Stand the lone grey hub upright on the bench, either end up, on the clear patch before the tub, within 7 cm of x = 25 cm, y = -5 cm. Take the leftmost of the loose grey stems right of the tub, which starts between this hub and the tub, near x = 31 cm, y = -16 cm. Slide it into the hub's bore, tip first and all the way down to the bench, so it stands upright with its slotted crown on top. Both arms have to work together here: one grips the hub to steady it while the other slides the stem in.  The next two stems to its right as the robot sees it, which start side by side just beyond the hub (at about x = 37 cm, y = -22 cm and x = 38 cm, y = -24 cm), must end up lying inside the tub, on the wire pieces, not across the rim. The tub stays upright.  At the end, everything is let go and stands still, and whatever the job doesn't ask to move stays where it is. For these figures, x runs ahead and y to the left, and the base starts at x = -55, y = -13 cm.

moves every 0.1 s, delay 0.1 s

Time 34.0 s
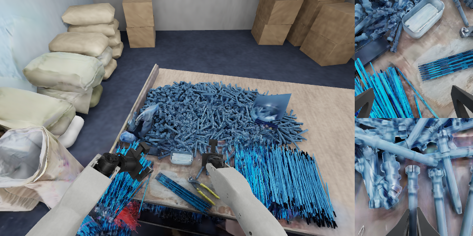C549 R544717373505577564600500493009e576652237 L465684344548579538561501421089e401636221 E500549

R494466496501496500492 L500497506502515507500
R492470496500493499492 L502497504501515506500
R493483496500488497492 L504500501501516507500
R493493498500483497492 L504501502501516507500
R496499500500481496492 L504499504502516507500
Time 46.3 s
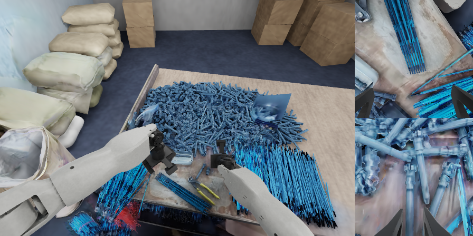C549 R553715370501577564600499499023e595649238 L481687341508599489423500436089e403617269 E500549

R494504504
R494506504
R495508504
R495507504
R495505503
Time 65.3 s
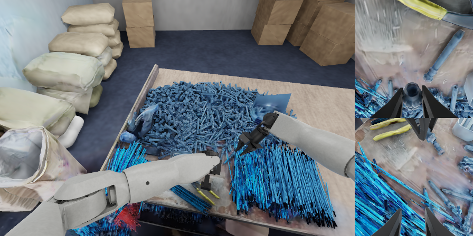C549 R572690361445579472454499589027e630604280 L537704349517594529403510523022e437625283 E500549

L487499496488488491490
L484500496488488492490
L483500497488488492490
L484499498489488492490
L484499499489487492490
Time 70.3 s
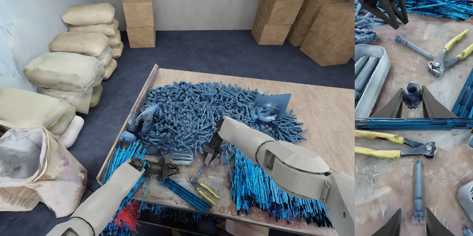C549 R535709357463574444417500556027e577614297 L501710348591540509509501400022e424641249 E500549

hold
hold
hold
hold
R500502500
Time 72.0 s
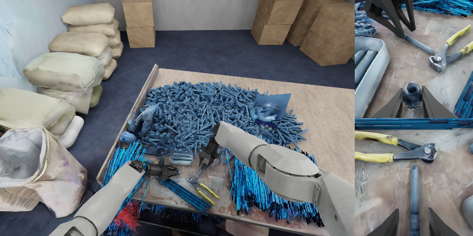C549 R531715353463574444417500556033e572616295 L501713348592539509510500401022e426642250 E500549

R494509493e498507496 L501505500
R496507494 L501504500
R497505496 L501504499
R498503498 L501504499
R498502499 L501504499
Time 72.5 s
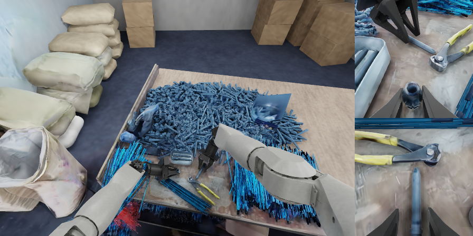C549 R530718351463574444417501556033e571617294 L501714348592539509510500401022e427642251 E500549

R497502499 L501504499
R498502499 L501503499
R498502499 L501503499
R499502499 L500503499
R500502499 L500503500
R500502499 L500502500
R501502500
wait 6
R500502500500500500467 L499502500
R499502500500500500467 L499502500
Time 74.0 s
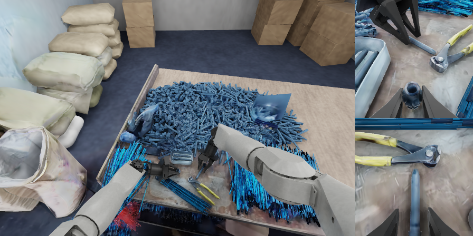C549 R530718351463574444417501555026e571617294 L501714348592539509510500400022e427642251 E500549

R499502500500500500481 L499502500
R499502499500500500490
R499502499500500500490
R500502500500500501490
R503487501504497501490
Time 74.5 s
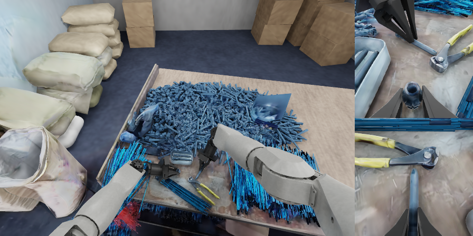C549 R529718351463574444417500555011e572617294 L501714348592539509510500400022e427642251 E500549

R506473502509494501490e574486504
R504458502514490502490e591479503
R512449504518488502490e592474501
R510453504521486503490e581475498
R502460501523484504490e567479495
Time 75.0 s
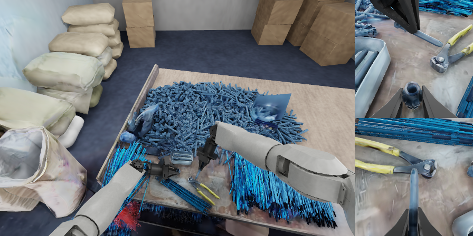C549 R528710350467579449412493546010e590613295 L501714348592539509510500400022e427642251 E500549

R496469497523484504490e553484493
R495476496521485504490e541489492
R494483495518487503490
R494488496515488502490
R492489495515488503490
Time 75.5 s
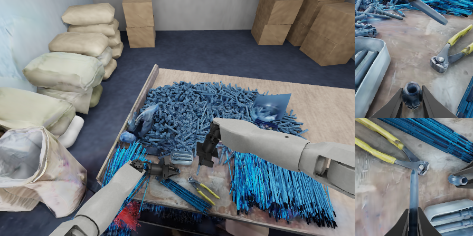C549 R525697350472592473404476516010e610607292 L501714348592539509510500400022e427642251 E500549

R493490495515489503490
R494490496515490502490
R495491496515489502490
R492491495514489502490
R492490495514489502490
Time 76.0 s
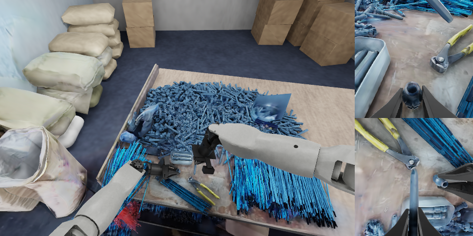C549 R520692348472596492405471491010e617605290 L501714348592539509510500400022e427642251 E500549

R492490496515489502490
R493490495515489503490
R493490495515489502490
R494491495515489502490
R492491496515489502490
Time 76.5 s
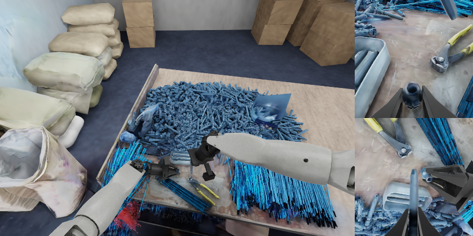C549 R515687346467594514411475462010e622604287 L501714348592539509510500400022e427642251 E500549

R491491498515489503490
R491492500515489502490
R491493500515489502490e506508490
R489495501515489502490e504512489
R488500499514489503490
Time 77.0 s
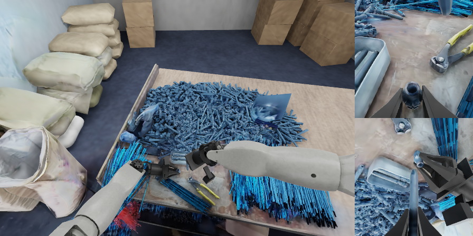C549 R509681348459585533422486439010e625604285 L501714348592539509510500400022e427642251 E500549

R488507496513489502490
R487505501514489502490
R487504505510490500490e493513496
R488506505506492497490e489516496
R489510506499497494490
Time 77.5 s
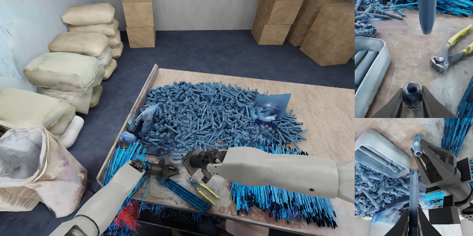C549 R504683350452577542434500425010e623607284 L501714348592539509510500400022e427642251 E500549

R491519496492498491490
R492512501493499492490
R493505504496500495490e486505506
R497503505e493506501
R500505503
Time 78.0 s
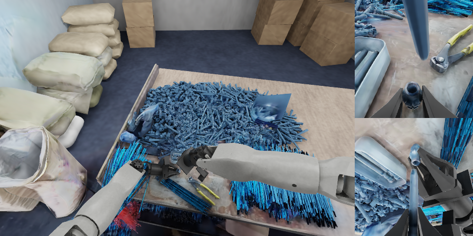C549 R501689349460586533436500423010e617609286 L501714348592539509510500400022e427642251 E500549

R501509499
R501511497
R500509498
R499507500
R499505500
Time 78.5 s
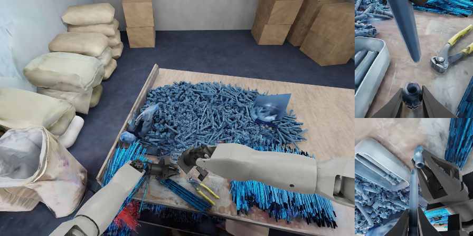C549 R502691350461586533435500424010e616611286 L501714348592539509510500400022e427642251 E500549

R499503500
R498502500
R499501500
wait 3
R498503500
R496504500
R494505500
R493505500
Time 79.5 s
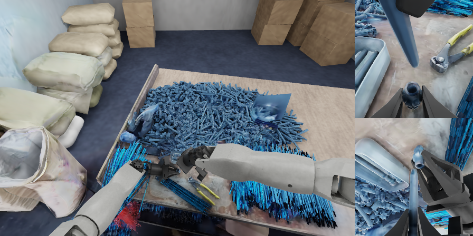C549 R501692350461586533435500424010e615611286 L501714348592539509510500400022e427642251 E500549

R494506500
R494506500
R495506500
R496507499
R498508499e497508496
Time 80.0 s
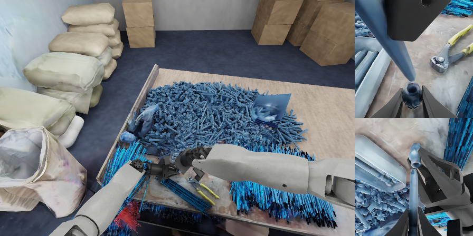C549 R499694350461586533435500424010e612612287 L501714348592539509510500400022e427642251 E500549

R500509499e498509495
R500509497
R500507498
R500505500
R500505500
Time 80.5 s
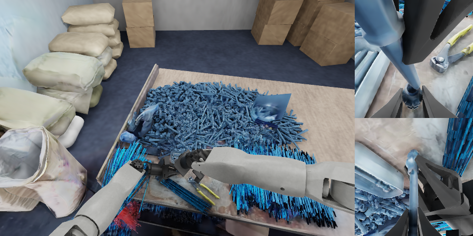C549 R499697350461586533435500424010e612614285 L501714348592539509510500400022e427642251 E500549

R500503500
R500502500
hold
R499502499
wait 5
R501503500
R501504500
R501505500
R501505500
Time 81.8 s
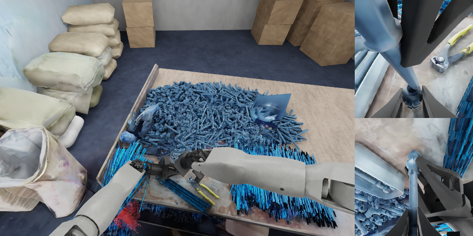C549 R499698350461586533435500424010e611615285 L501714348592539509510500400022e427642251 E500549

R500505501
R499505500
R499505501
R499505500
R499504501
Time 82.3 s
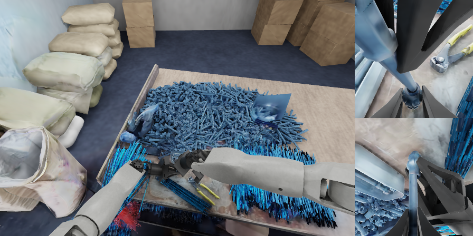C549 R498699350461586533435500424010e610615285 L501714348592539509510500400022e427642251 E500549

R500504501
R500505502e498507496
R500505502e498507496
R502506500
R502505499
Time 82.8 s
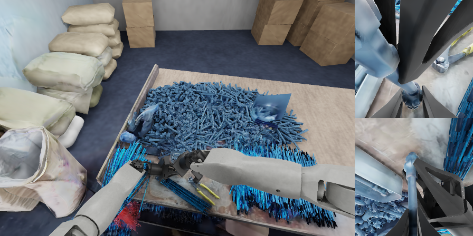C549 R498700350461586533435500424009e610617284 L501714349592539509510500401022e427642251 E500549

R502504500
R502502501
R502502501
R502502501
R502502501
R501502501
R501502500
R501502500
R501502500
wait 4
R502502500502500503491
R504502500504500505491
R504501500505500506491 L501502499
R506502499504500505491 L502502498
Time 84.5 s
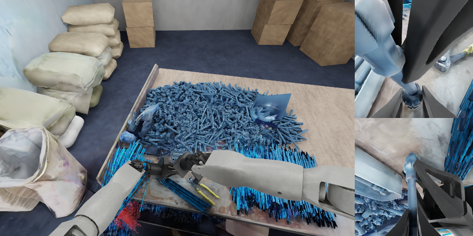C549 R497701350457583536436500423009e611617283 L501714349592539510511500401022e427642251 E500549

R506502499505500505491 L501502499
R506503500505501506491e510509486 L501502499
R506504499504501506491e509510486 L501502499
R505507497503501505491 L501501499
R505507498503500504491
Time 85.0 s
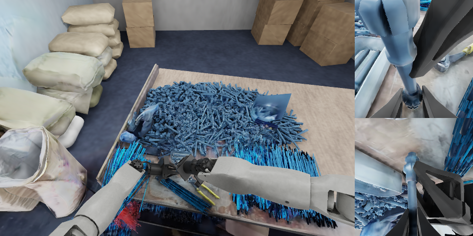C549 R499701349449575542436499423009e615619278 L501714349592539510510500401022e427642251 E500549

R504506499503500504491
R503508499503500503491 L499502501
R503509500502500502491
R502509501
R502509501
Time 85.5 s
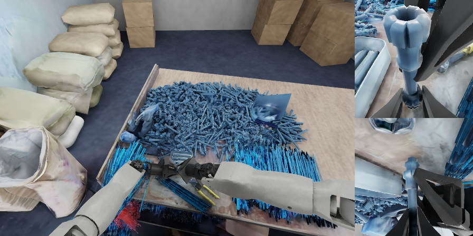C549 R499703349445570545436499423009e616621276 L501714349592539509510500401022e427642251 E500549

R502506502
R503505502
R502503502
R503503502
R503503502
R502503502
R502502502
R502502501
R501502501
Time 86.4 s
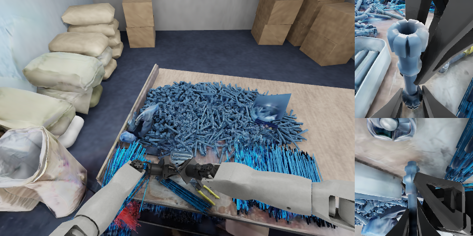C549 R499705349444570545436499423009e616621275 L501714349592539510510500401022e427642251 E500549

R501502500
hold
R501502500
R501502501
R500502500
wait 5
R500502500500501500515
R500502500500501500515
R500502499500500500513
R495499496
R496498498
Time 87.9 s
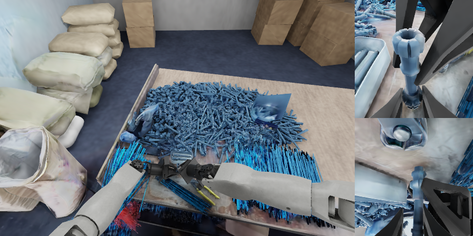C549 R501706349447571546435500424023e616621275 L501714348592539509510500400022e427642251 E500549

R497499498
R498500498
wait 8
R500502500
hold
hold
hold
hold
L500501500500500501519
L501501500500500501519
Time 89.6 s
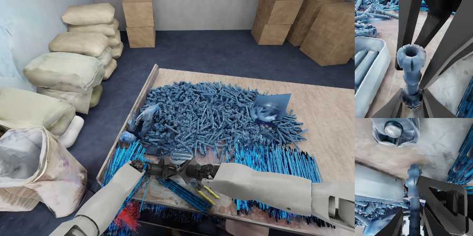C549 R500706349446571545436500424023e616621275 L501714348592539509510500400022e427642251 E500549

L501502500500500500517
hold
hold
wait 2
R506494495 L491496499
R511487491 L481493498
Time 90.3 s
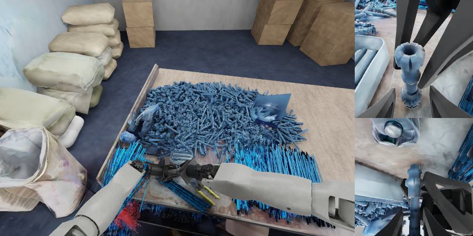C549 R500705348445571545436500423023e617621275 L502714348591539509510500400039e426642251 E500549

R519478486 L472485496
R525473485 L462479498
R525461485 L463465499
R524453487 L470454498
R514468494 L484470497
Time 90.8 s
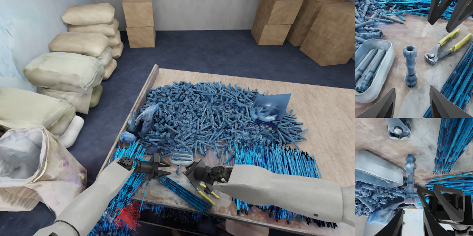C549 R509692340445571544436499423023e629615271 L490702347592539509510500400039e415639246 E500549

R506488500 L492492498
R502502502 L497505498
R497504497 L504505495
R497503497 L503504498
R499502499 L501502500
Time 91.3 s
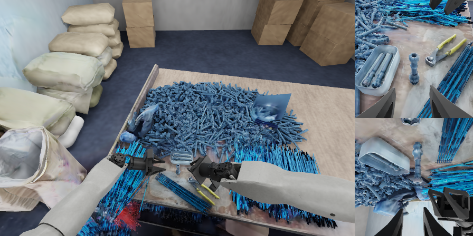C549 R512685340446570546435500424023e634611269 L485696347592539510510501401039e409636244 E500549

hold
hold
L500502499
L500502500
hold
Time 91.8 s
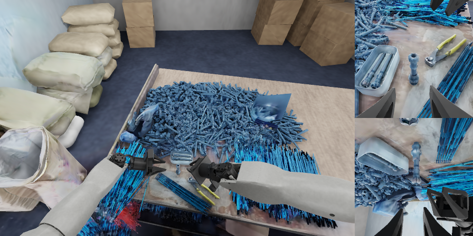C549 R512685340446570546436500424023e634612269 L485696347592539510510500401039e409636244 E500549

hold
hold
hold
hold
hold
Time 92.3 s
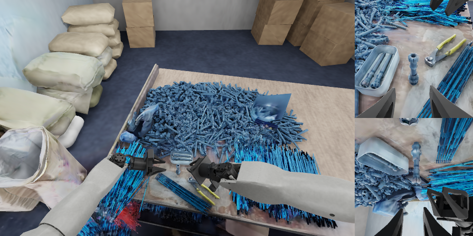C549 R512685340446570546436500424023e634612269 L485696347592539510510500401039e409636244 E500549

hold
hold
hold
hold
hold
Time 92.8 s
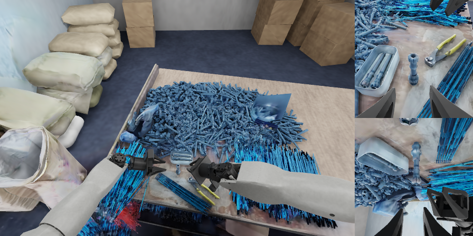C549 R512685340446570546436500424023e634612269 L485696347592539510510500401039e409636244 E500549

done
